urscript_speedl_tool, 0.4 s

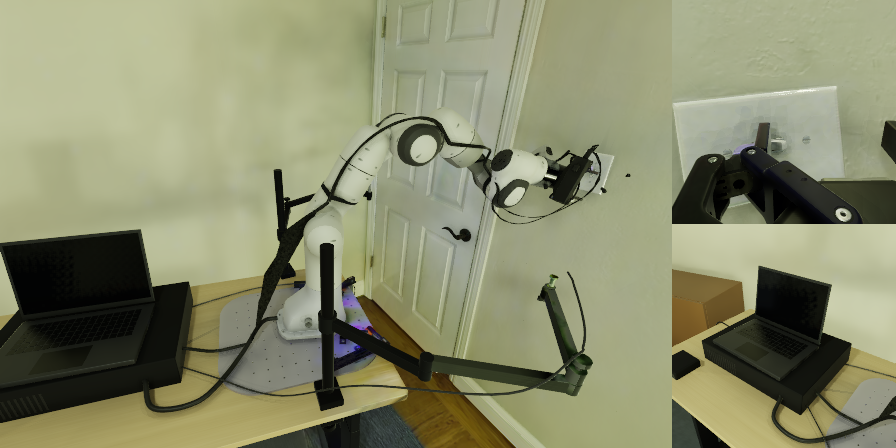R 805 341 1009, 94 28 16, -28 96 -5, 80. Camera 740, 0 43 90, 100 0 0

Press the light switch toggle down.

speedl(in_tool([-0.085, 0.065, -0.102, -0.13, -0.11, 0.05]), a=5)
rq_move(73)
